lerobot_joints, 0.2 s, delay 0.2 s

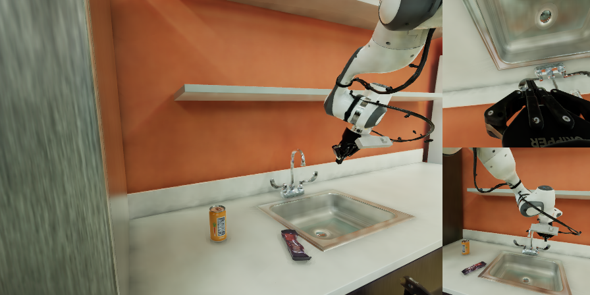R joints -16 21 -15 -113 44 157 -61, 619 -356 193, 50 -8 -86, 14 99 -1, 0. Camera -54 463 398, 92 -36 -14, -37 -93 -3
{"j1.pos": -15.8, "j2.pos": 20.8, "j3.pos": -15.3, "j4.pos": -113.3, "j5.pos": 44.3, "j6.pos": 157.5, "j7.pos": -60.8, "grip.pos": 0}

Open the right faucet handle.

{"j1.pos": -19.3, "j2.pos": 26.5, "j3.pos": -12.2, "j4.pos": -106.0, "j5.pos": 49.4, "j6.pos": 158.1, "j7.pos": -65.1, "grip.pos": 0}
